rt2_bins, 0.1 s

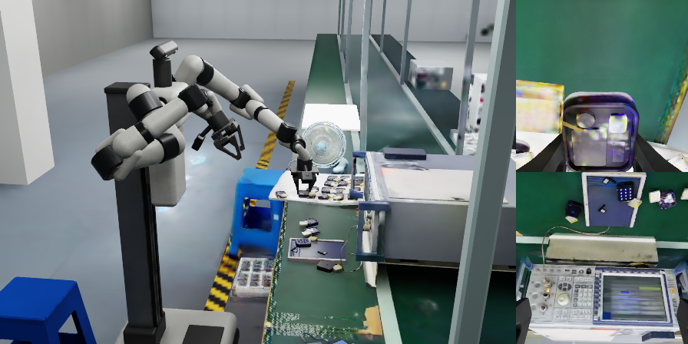R 274 -244 338, 56 0 -83, -2 100 -1, 89. L 465 134 63, -1 0 -100, -99 -13 1, 39. Camera 480 -1756 828, -9 93 -34, 100 10 0

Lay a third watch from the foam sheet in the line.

0 128 128 128 128 128 128 2 133 111 125 128 127 132 177
